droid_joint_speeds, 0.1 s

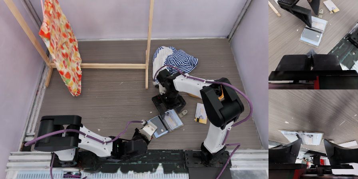R joints 30 104 62 -48 -4 4, 224 -156 23, -5 6 -100, 44 -89 -7, 87. L joints -89 94 29 28 -40 -26, 102 -43 42, 64 -60 -47, -68 -73 0, 0. Camera -172 0 960, 50 2 -87, 0 -100 -3

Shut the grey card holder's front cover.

[0.00, 0.04, -0.03, 0.08, 0.00, 0.00, 0.00, 0.00, 0.00, 0.00, 0.00, 0.00, 0.00, 1.00]
